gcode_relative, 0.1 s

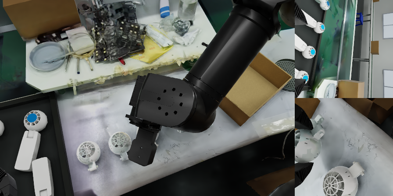R 353 -210 73, -3 -46 -89, 89 40 -24, 60. L 474 230 230, 95 -14 -27, -15 -99 -2, 94. Camera 173 49 730, 37 -32 -88, -65 -76 0

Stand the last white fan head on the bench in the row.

T1 G91 G1 X0.1 Y0.2 Z-5.8 A0.0 B0.0 C0.0 S49.9
